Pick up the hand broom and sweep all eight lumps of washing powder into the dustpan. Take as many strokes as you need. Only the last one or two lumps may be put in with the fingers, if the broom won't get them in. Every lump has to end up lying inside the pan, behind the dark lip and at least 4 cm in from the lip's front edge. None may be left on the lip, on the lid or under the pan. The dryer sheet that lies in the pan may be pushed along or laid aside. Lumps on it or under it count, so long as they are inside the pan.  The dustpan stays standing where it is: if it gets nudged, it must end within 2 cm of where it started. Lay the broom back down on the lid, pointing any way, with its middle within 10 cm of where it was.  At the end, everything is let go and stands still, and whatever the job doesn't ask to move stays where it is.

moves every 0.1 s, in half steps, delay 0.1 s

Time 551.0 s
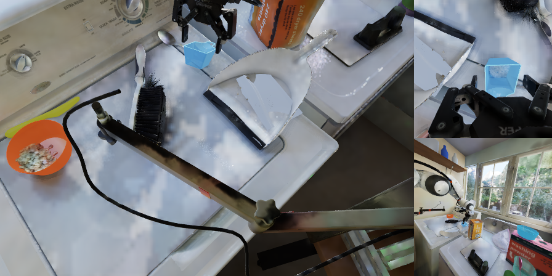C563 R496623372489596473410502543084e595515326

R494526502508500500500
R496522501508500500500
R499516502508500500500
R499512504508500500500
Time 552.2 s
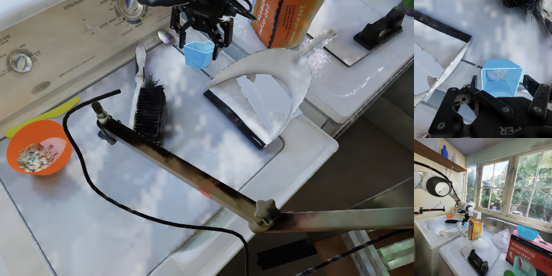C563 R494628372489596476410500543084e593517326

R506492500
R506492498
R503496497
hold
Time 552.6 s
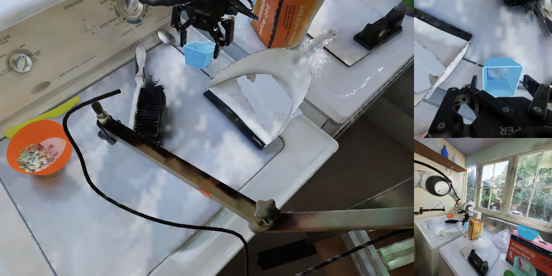C563 R495627373489597477409500542084e593516325

hold
hold
hold
hold
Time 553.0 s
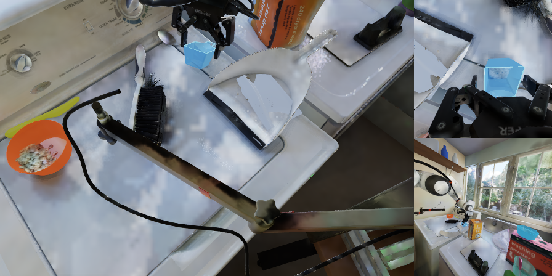C563 R495627372489597477410500543084e593515325

hold
R498500501498500501460
R498500501498500501460
R498500501498500501460
R498500501498500501460
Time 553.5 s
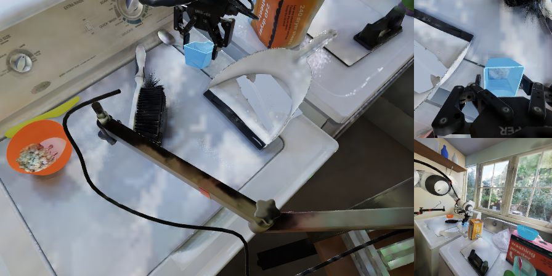C563 R495627372489597477410501543067e593515325

R498500501498500501460
R498502501498500501460
R498502501498500501460
hold
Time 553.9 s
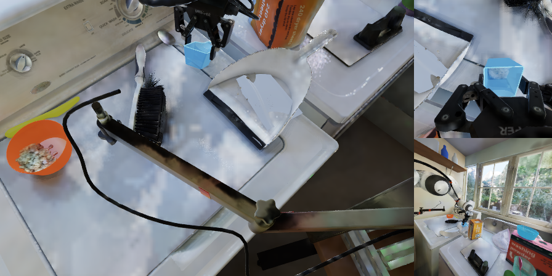C563 R495626372489597477410500543062e593515325

hold
hold
hold
hold
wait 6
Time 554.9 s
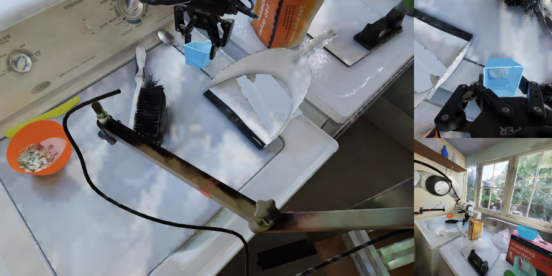C563 R495626373489597477410501543062e593516325

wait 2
R499496496504500499490
R498492494506498498490
R496494493517496493490
R498496492526494489490
R498496492536494486490
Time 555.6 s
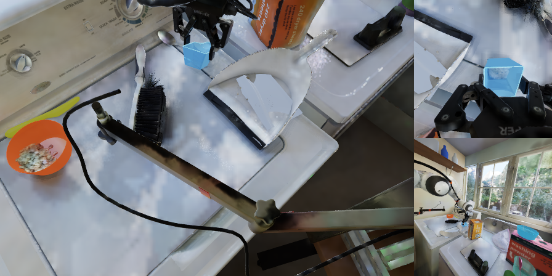C563 R495627372490597477409501542062e593516325

R498498492541494485490
R502498491543494484490
R503498489543494484490
R503498489544494486490
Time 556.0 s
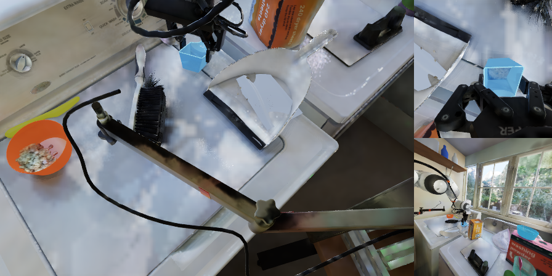C563 R493627371499600493408502539062e589514320

R503498489542492487490
R505498488542492487490
R508498490541492489490
R509496494531494494490
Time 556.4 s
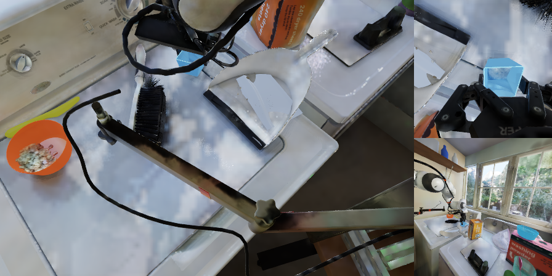C563 R492628369507599511407503536062e585513313

R511494495520496499490
R512492499513498501490
R513492501509498502490
R513490501507498502490
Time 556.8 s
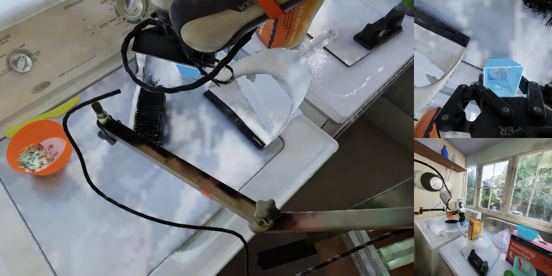C563 R491628368510598519406503535062e583513310

R513490501507498502490
R514490498506498500490
R512492497
R507492496
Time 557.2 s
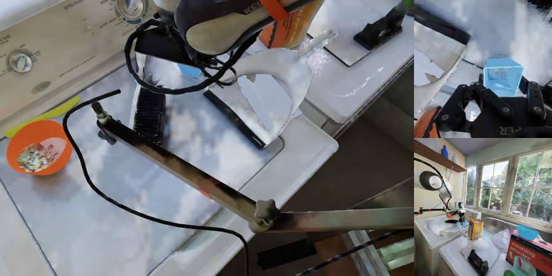C563 R492628369509597521406501534062e584512309

R503494497
hold
hold
hold
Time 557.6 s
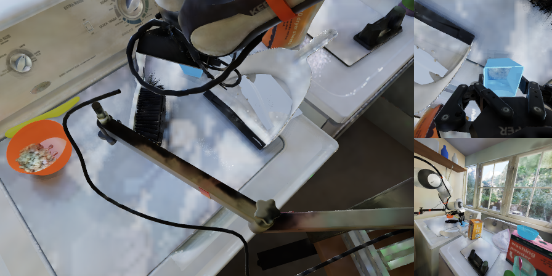C563 R493627368509597522406501534062e584510308

R497504503
R496502501
R496502501
R496502501
R496502501
R496502501
R496502501
R496502501
R496502501
R496502501
R496502501
R496502501
R496506501
R496510501
R498514501
R498516501
R496516501
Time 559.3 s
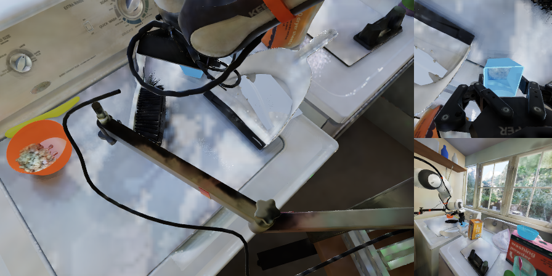C563 R493628368510597522406502534062e584511308

R497514503
R500500500
hold
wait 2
R500500500500500500522
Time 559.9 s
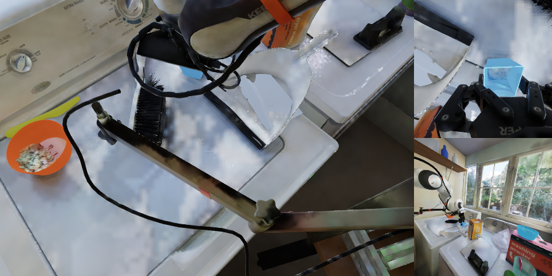C563 R493628368510597522406502534062e584511309

R500500500500500500522
R500500500500500500522
R500500500500500500516
R500500500500500500507
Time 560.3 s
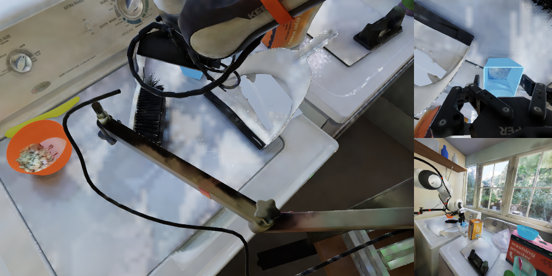C563 R493628368510597522406502534080e584511309

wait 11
R501468498
R503436497
R511426493498492499500
R523424486497482497500
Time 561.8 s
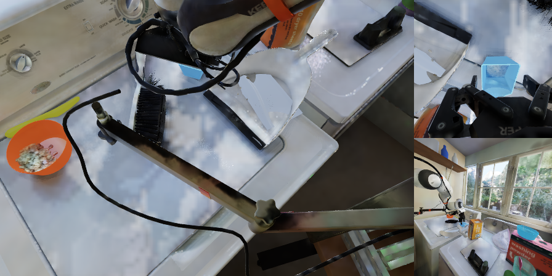C563 R492626369508597523406500534084e584510308

R530444482493468496490
R536464478490458494490
R540480479488452493486
R538488479488448495494
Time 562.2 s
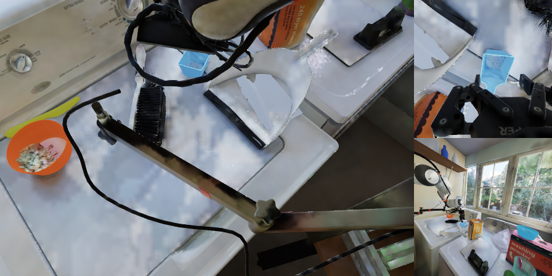C563 R492618369506597523402501520073e588506307

R534490480489446497488
R534490479489444497493
R534488479489444497488
R534488479489444497494
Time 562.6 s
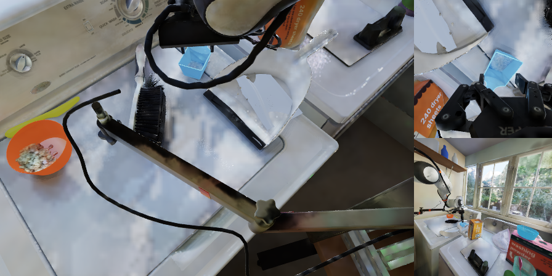C563 R495618368503598521400504493060e591504308

R533488477487444499489
R533488477487444499494
R533488477487446499487
R533488477487446499492
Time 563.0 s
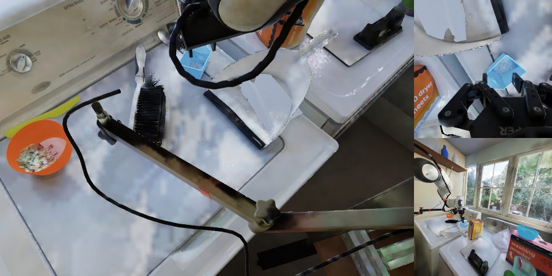C563 R497618367499599517406505466048e595502310

R533488475487446499487
R533490475487444499494
R531490477487444499488
R531490477489444499493
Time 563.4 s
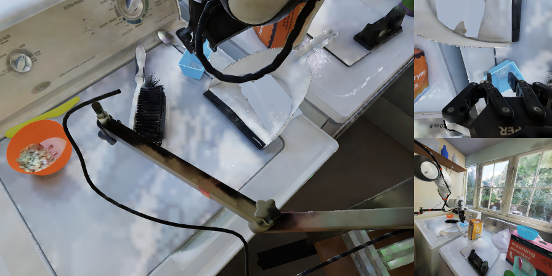C563 R500618366497599512419504441035e598500312

R527492478489446499487
R527492478489446499492
R525498479490446501491
R525504479492450500500
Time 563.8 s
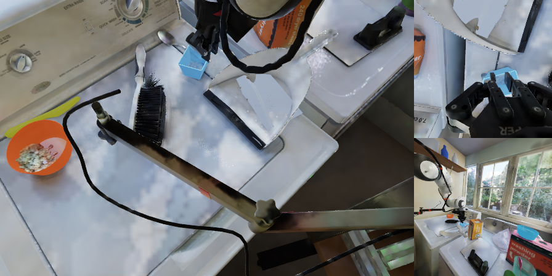C563 R502618365495600507438503422021e600500313

R523504479494460502500
R520508480494468502500
R516508481496470501500
R514510484496470501500
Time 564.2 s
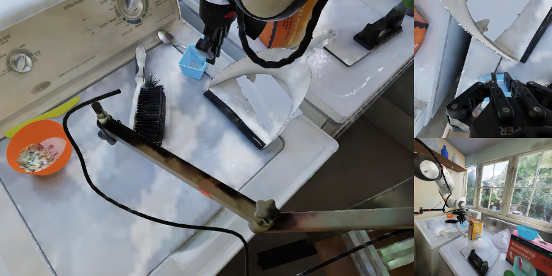C563 R504620363495600505455502411019e602500315

R511512487497470503500
R510508489497478503500
R508506492497486503500
R507502494497492503500
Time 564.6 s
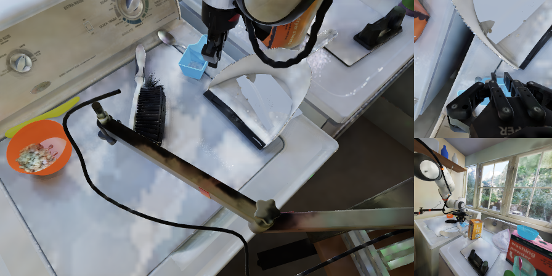C563 R505622362495600504466501406019e603500315

R504500493
R504500493
R504500493
R505498495
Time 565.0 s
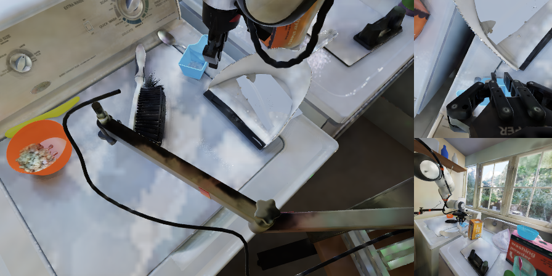C563 R505622362494600503468501405019e603500315

R505498497
R503496497
R501496498
R501496498
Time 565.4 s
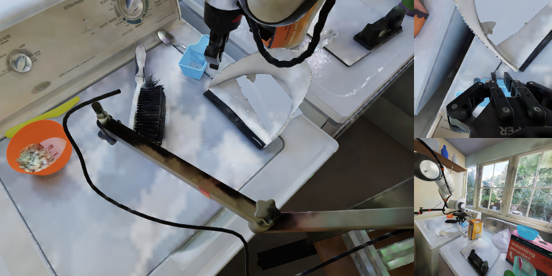C563 R505622362493600502469500405019e603499316

R501496498
R502496499
R502496499
R502496499
R504496499
hold
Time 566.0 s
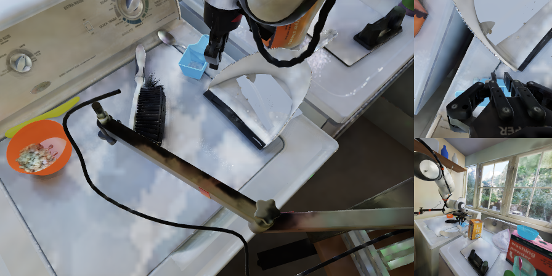C563 R505622361493600502469499405019e603499316

hold
hold
hold
hold
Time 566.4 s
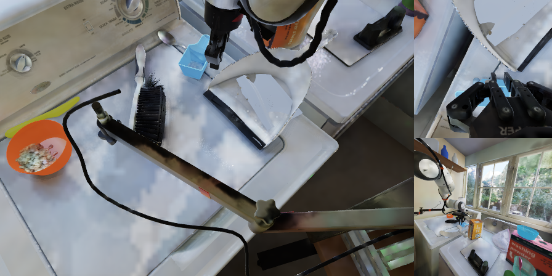C563 R505622361493600502469500405019e604499315

hold
R497510503499506496495
R495520503497512495495
R492528502494514493494
R490538501494514493500
R488542501494512493500
